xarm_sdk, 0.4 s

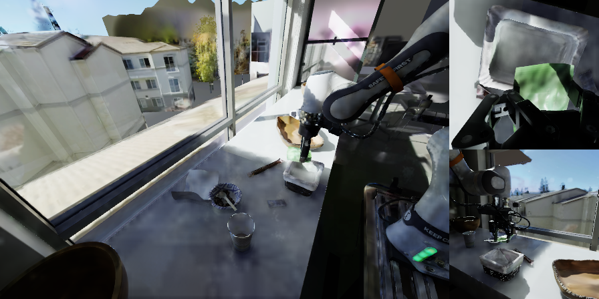R 395 -100 161, -1 2 -100, -21 98 2, 67. Camera 322 564 615, 50 -66 -56, -82 -57 -6
arm.set_servo_cartesian([395.4, -100.0, 160.8, 178.6, -0.5, -168.0])
arm.set_gripper_position(645)

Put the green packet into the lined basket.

arm.set_servo_cartesian([364.6, -109.4, 149.6, 179.8, -0.1, -176.5])
arm.set_gripper_position(257)
